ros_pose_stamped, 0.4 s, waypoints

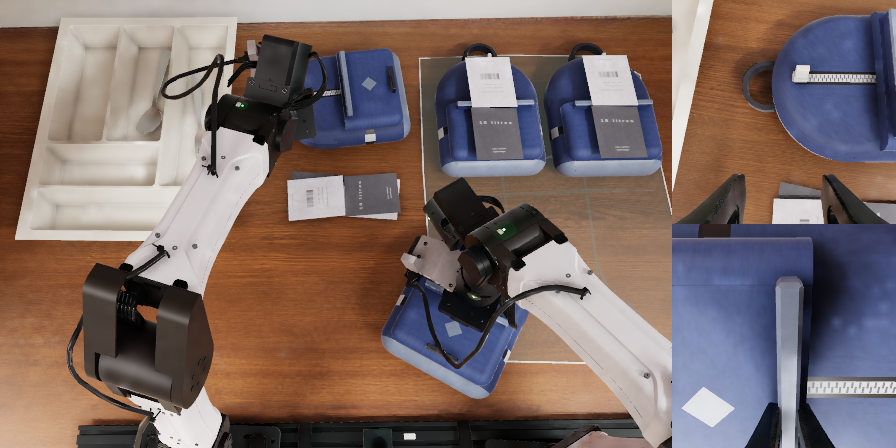R 217 -108 121, -4 -4 -100, 90 -44 -2, 9. L 475 171 175, 57 8 -82, 17 -99 2, 37. Camera 59 55 896, 32 3 -95, 5 -100 -2
right_pose: {position: {x: 0.2175, y: -0.1082, z: 0.1211}, orientation: {x: 0.849, y: 0.528, z: -0.027, w: 0.006}}
right_gripper: {position: 0.0089}
left_pose: {position: {x: 0.4754, y: 0.1710, z: 0.1751}, orientation: {x: -0.951, y: -0.082, z: -0.299, w: 0.017}}
left_gripper: {position: 0.0371}

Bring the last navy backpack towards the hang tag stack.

right_pose: {position: {x: 0.2448, y: -0.2395, z: 0.1318}, orientation: {x: 0.768, y: 0.641, z: -0.005, w: 0.002}}
right_gripper: {position: 0.0000}
left_pose: {position: {x: 0.5561, y: 0.0840, z: 0.1465}, orientation: {x: -0.953, y: -0.083, z: -0.290, w: 0.028}}
left_gripper: {position: 0.0374}
